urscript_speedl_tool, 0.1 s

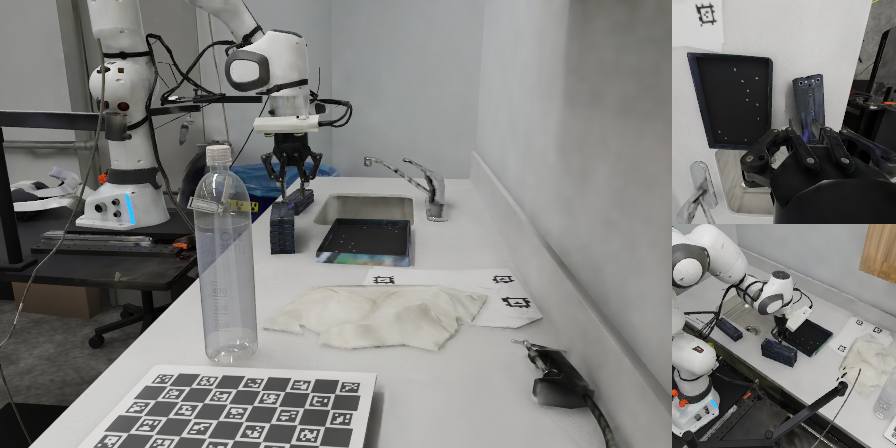R -97 270 1179, 1 100 -1, -100 1 10, 38. Camera 387, 0 28 96, 100 1 0

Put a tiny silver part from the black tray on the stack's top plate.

speedl(in_tool([0.002, -0.125, 0.040, 0.03, 0.01, 0.55]), a=5)
rq_move(205)
